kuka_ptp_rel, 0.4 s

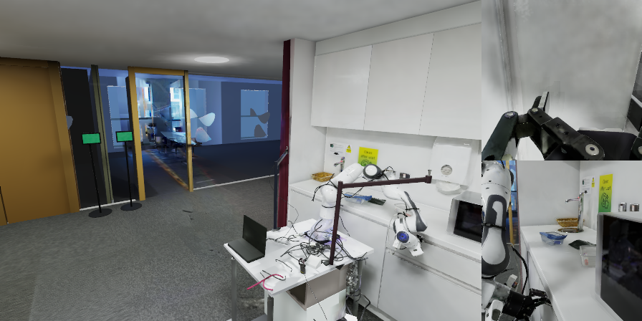R joints -36 46 -31 -117 108 108 -59, 402 -480 -106, 86 6 -50, 50 4 86, 87. Camera -1462 -1264 862, 47 85 -22, 87 -49 0

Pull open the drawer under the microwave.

PTP_REL {A1 0.02, A2 -1.49, A3 -3.49, A4 -2.74, A5 -4.82, A6 0.85, A7 -0.23}
